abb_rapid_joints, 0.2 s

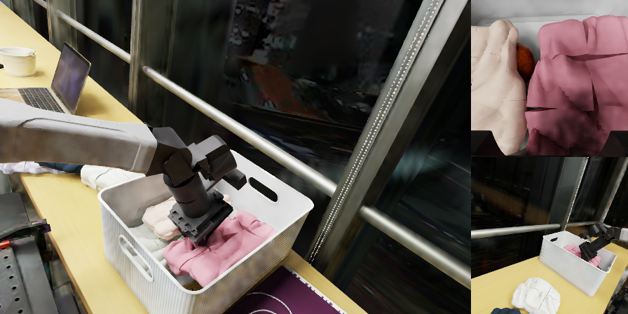R joints -5 153 140 -47 -6 -12, 590 -43 76, 50 6 -86, 15 -99 2, 39. Camera 310 -412 551, 59 64 -48, 79 -57 21
MoveAbsJ [-5.0,153.2,139.6,-46.8,-6.0,-12.3], vmax, fine, tool0;
g_MoveTo 38.7;

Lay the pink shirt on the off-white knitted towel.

MoveAbsJ [-5.2,148.5,137.7,-49.9,-5.9,-12.5], vmax, fine, tool0;
g_MoveTo 0.0;
